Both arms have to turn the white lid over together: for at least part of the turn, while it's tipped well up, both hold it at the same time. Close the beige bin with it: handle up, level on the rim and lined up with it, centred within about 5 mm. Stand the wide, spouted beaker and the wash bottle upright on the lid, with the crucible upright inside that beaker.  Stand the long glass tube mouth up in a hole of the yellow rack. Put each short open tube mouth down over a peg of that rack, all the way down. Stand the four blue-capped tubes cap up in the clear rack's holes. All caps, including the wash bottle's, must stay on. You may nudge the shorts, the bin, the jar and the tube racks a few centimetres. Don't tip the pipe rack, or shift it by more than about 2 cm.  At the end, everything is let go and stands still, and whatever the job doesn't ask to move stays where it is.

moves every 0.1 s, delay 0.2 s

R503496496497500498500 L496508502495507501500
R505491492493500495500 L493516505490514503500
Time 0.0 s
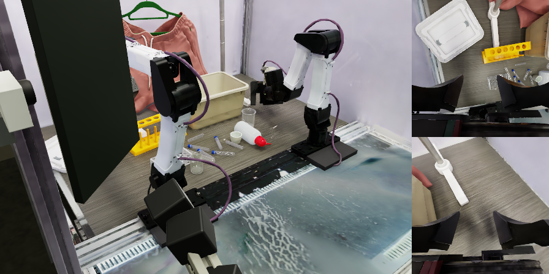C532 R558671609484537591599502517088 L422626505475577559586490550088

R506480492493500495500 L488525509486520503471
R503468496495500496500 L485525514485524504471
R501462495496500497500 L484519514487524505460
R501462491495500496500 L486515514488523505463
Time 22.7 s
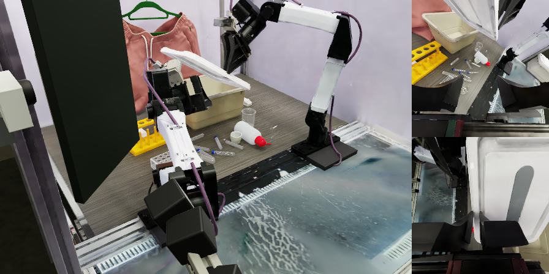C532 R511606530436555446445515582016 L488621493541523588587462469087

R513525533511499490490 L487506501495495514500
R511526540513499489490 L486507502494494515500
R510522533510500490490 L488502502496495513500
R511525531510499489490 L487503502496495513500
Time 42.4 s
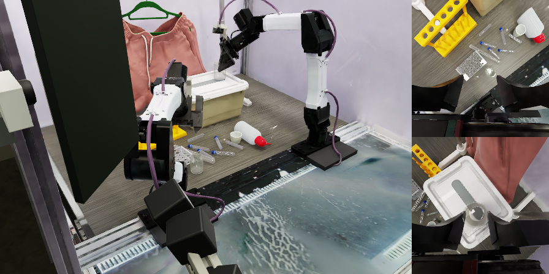C532 R508628599419559504504499600055 L476642494504571571600500494087

R499503503
R499500503
hold
hold
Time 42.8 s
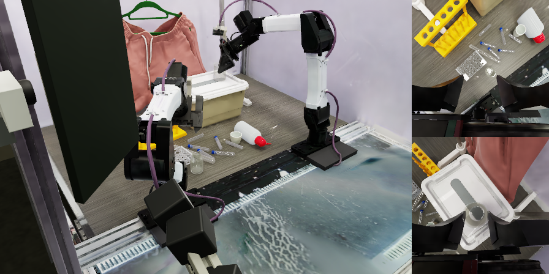C532 R508630599419559504504499600055 L476642494504571571600500494087

hold
hold
hold
hold
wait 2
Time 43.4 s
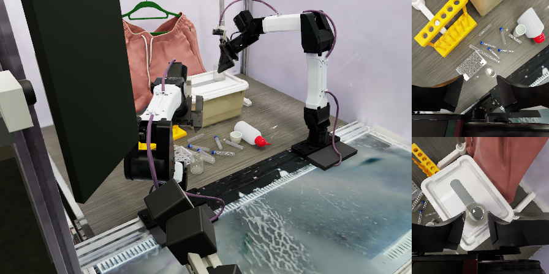C532 R507630600419558504504499600055 L476642494504571571600500494087

R499502499
R499502499
R500501499499500499523
R500501499499500499523
R500500499499500499520
hold
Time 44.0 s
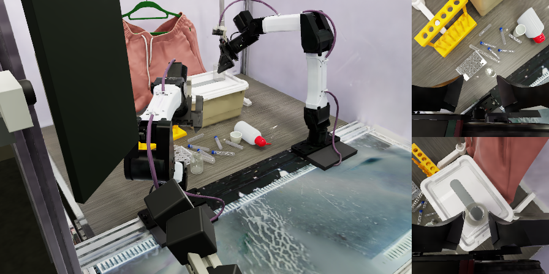C532 R507630600419558504504499600067 L476642494504571571600500494087

hold
R501498499
R501498499
R501498499
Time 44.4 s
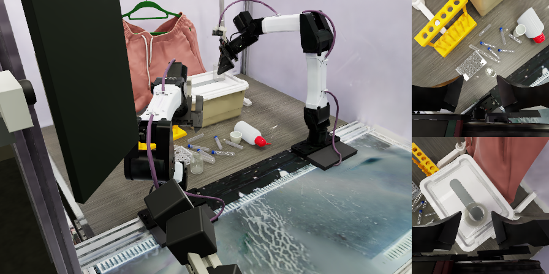C532 R507631600419559504504499600078 L476642494504571571600500494087

R501497500
R500497500
R500497500
R507492497499499499500
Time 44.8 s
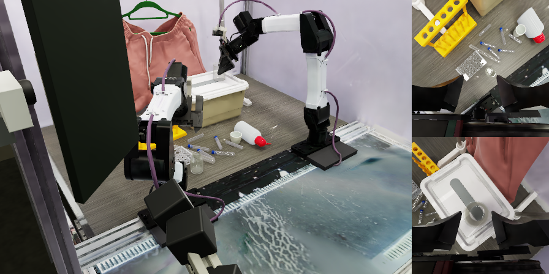C532 R507630600419559504504500600078 L476642494504571571600500494087

R516486494497499498500
R521477493
R524472494
R524468495502498501500
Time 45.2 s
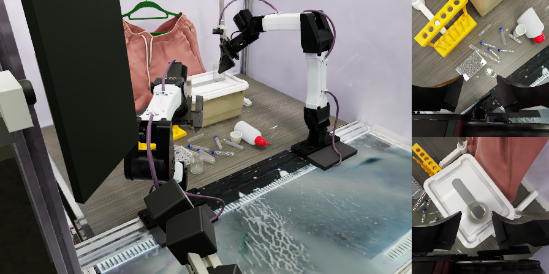C532 R509628599420560502505503600078 L476642494504571571600500494087

R522462496505497502500
R519472480506493502500
R517485466507489500500
R516500452506486499500
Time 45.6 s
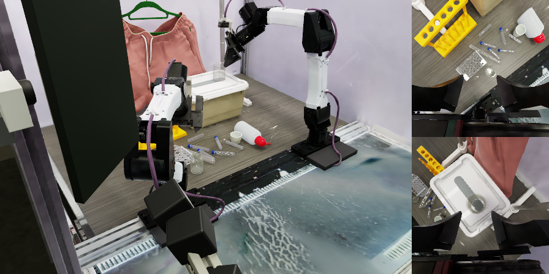C532 R515620600420560503505503600078 L476642494504571571600500494087

R515512447504484497494
R510520446503482496494
R507523448503482496488
R506527451503482497490
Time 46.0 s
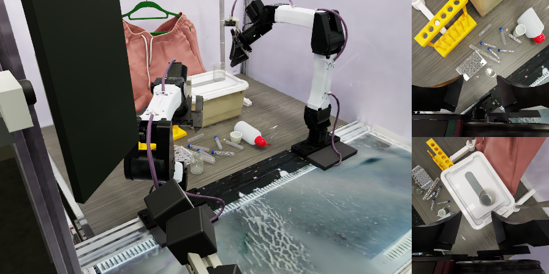C532 R519620589421561498497499600075 L476642494504571571600500494087

R505529452503482498492
R504528454504482499500
R501529457504483499500
R499529460505484500500
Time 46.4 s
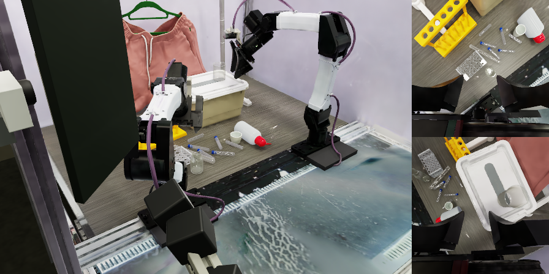C532 R521628575426565486482500598063 L476642494504571571600500494087

R497530462505485501500
R497531464506486501500
R497531466506486501500
R497531468507487502500
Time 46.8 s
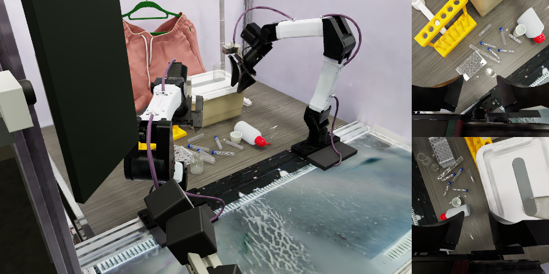C532 R522639561431568474466502594063 L476642494504571571600500494087

R497523479507491502500
R498525479506492501500
R497525479506492501500
R498531473506491500500
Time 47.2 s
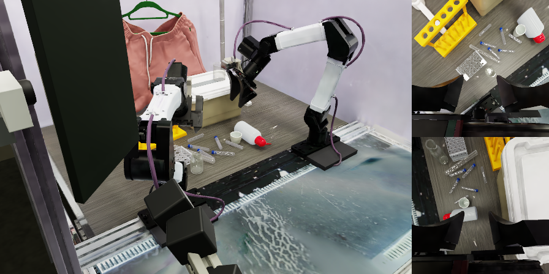C532 R522647552435569467457502590063 L476642494504571571600500494087

R500528476505493500500
R500524481505495500500
R499520486505497500500
R500518487505497500500
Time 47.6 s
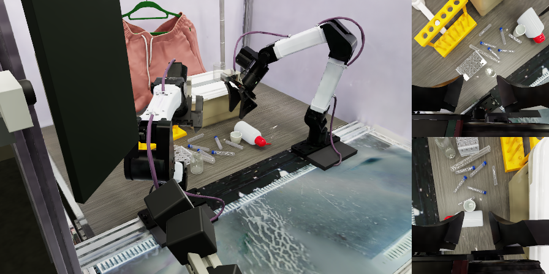C532 R522655542440570461448502585063 L476642494504571571600500494087

R501518488504498500500
R502516490504498499500
R502515493503499499500
R501513493503499499500
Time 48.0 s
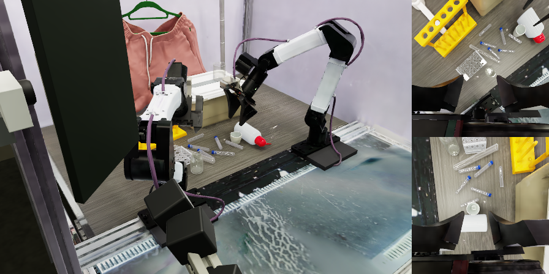C532 R521660538442571460445501583063 L476642494504571571600500494087

R502514494503499499500
R503516493503499498500
R504516493502499498500
R504515495502500498500
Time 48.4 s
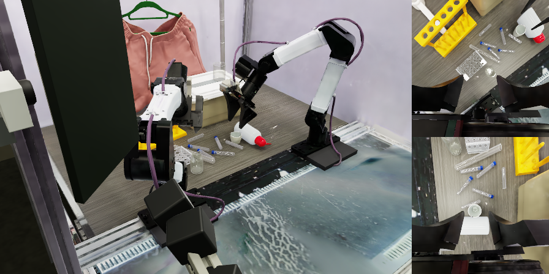C532 R521661536443571460443500582063 L476642494504571571600500494087

R504514497
R504512499
R504511499
R504511500
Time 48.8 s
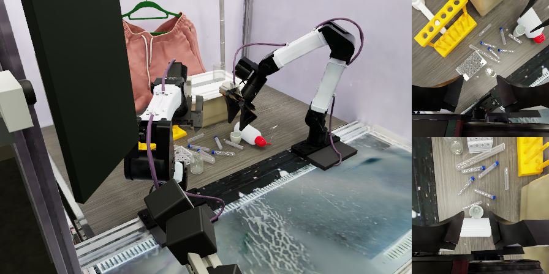C532 R521662535443572460443500582063 L476642494504571571600500494087

R504511499
R504509499
R502505500
hold
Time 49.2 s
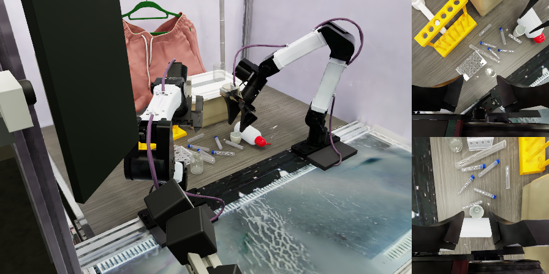C532 R522664535444572460443500582063 L476642494504571571600500494087

hold
hold
hold
hold
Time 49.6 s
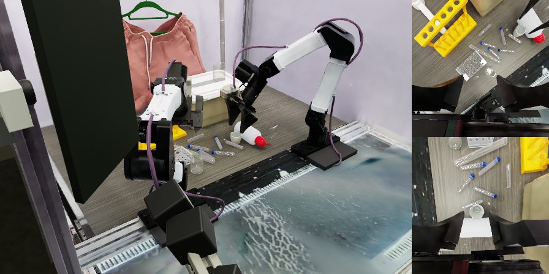C532 R522664535444573461443500582063 L476642494504571571600500494087

R499504500500500501500
R497507501501500502500
R497511501
R497511501
R497508501
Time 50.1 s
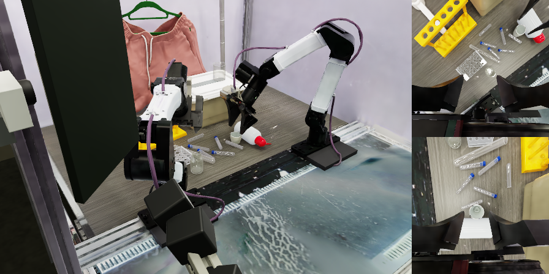C532 R522666535444573461443499582063 L476642494504571571600500494087

R498507501500499501500
R498506500
R500508500500499500500
R501508499500499500500
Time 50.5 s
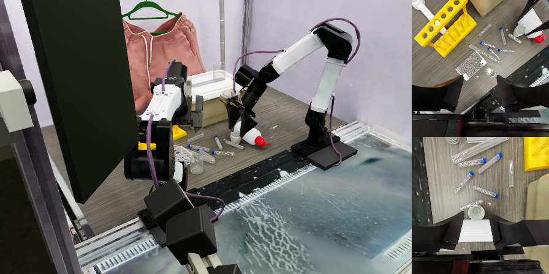C532 R522669535444573462443499582063 L476642494504571571600500494087

R500505499
R499502500
hold
hold
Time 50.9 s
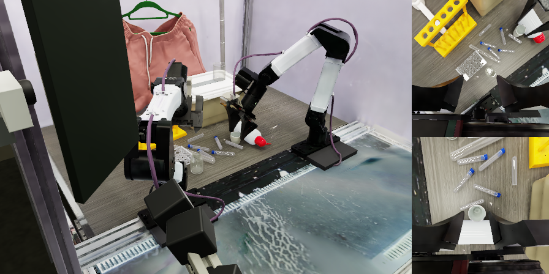C532 R522671535444574461443500582063 L476642494504571571600500494087

hold
hold
R500500500500500500494 L503501510503506500500
R500500500500500500494 L507503520505513500500
R500500500500500500488 L507507527505516500500
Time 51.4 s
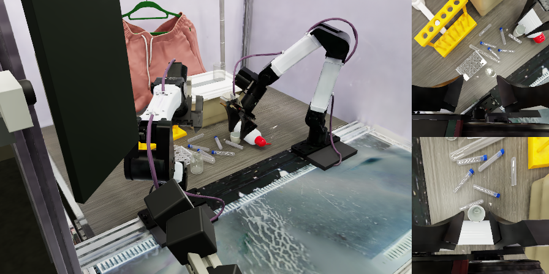C532 R522671535444573461443500582063 L476642494504571571600500494087

R500500500500500500488 L507512529504517501500
R500500500500500500488 L507513528504517501460
R500500500500500500488 L507511527505517500460
R500500500500500500488 L507509527506516500460
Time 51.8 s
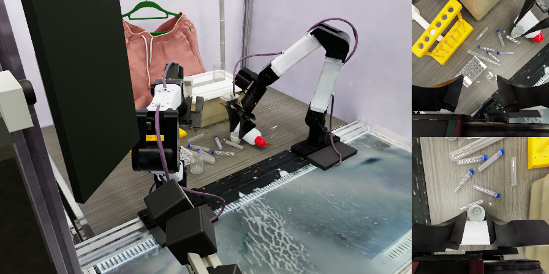C532 R522671535444573461443500582048 L476645500511570571599500484082

R500500500500500500489 L507509527506516500476
R505492497498500497494 L507510526506517500481
R511484495497500494494 L506510525506517500492
R508471501497501494494 L506509523505515500500
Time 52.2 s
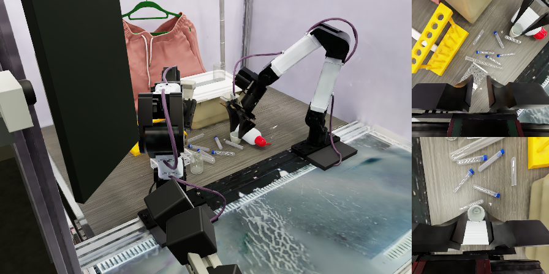C532 R522671535444573461443500582045 L477651508521569569596500470027

R502458507498503495504 L507508521505514500500
R495449514499505498500 L507506518504513499500
R495448519499507499500 L505505517504512499500
R500452523499509498500 L505505517504512499500
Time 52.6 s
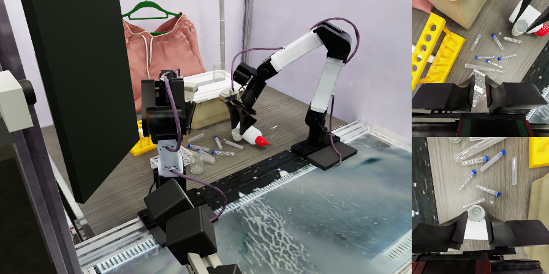C532 R522665535447575460443504582045 L478654513528569567592501461027

R503454524498509497500 L505503518505512499500
R505464517498507497500 L505498515505510499500
R505465518498508498500 L504497516505510499500
R506466520498508497500 L504496518506510499500
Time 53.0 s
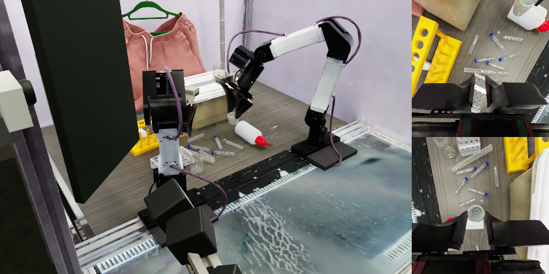C532 R519652542444574464449502586045 L478659517534569564589500453027

R504461525498510498500 L504497520506511499500
R502466521499508498500 L504495518505509499500
R503469520498508498500 L504494518505509499500
R505471521497509496500 L504494519506510499500
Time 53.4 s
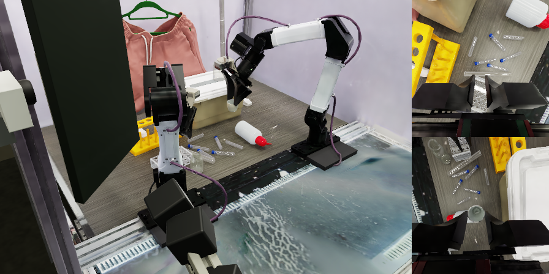C532 R518642549440574469455501589045 L479662519538569562585499448027

R504466528497511496500 L504497520505510499500
R504470523498510498500 L504497516504509499500
R505471522498510498500 L504497516504509499500
R506473523498510497500 L504496517505509499500
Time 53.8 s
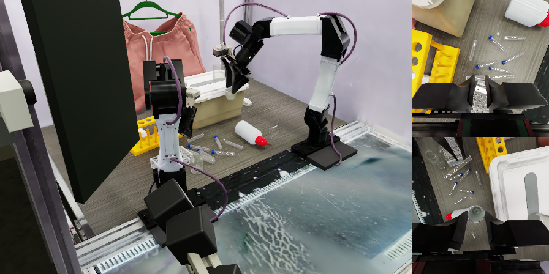C532 R516631558437574474463501593045 L479664523543568559581500442027

R504467531498512497500 L504498519505510498500
R503472526499510498500 L504497516504509498500
R505474526498511498500 L504497516504509498500
R507475526498511498500 L504497517505509498500
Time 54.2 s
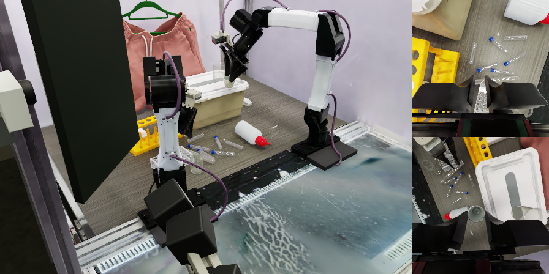C532 R515624565436574479469501595045 L480666526546568557578500437027

R505471534498513498500 L504498518504510498500
R505475530499512499500 L504499516504509498500
R505478530499512499500 L504498515504509498500
R505481531498512499500 L504499515503509498500
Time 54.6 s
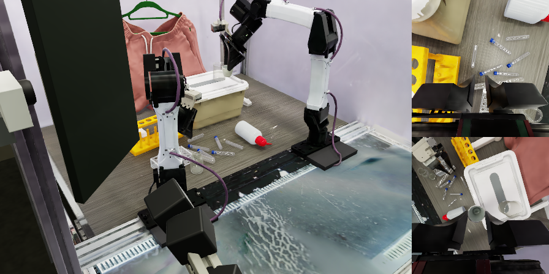C532 R514617574433573485478500598045 L480668530549568555574501433027

R503478537499513499500 L504499516503509498500
R503481534499512499500 L504499515503508497500
R504490527499511499500 L504499511502508497500
R505496521498510498500 L504498510502507497500
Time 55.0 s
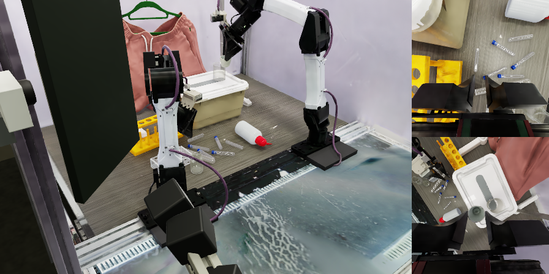C532 R512611585431572492487499599045 L480669534552567553570502429027

R505498520498509498500 L504498510502506497500
R503497521499509499500 L504498508501506497500
R504497518499508500500 L504498506500505497500
R505496514499507500500 L503497506501505497500
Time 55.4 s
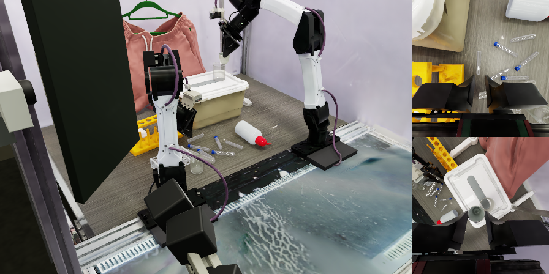C532 R511611592432573496494499600045 L480671536554566551567502426027

R503493514500507501500 L504497504500504497500
R502492515501506501500 L504498502500504497500
R502493515501506501500 L504498503500504497500
R502493515501506501500 L504498503500504497500
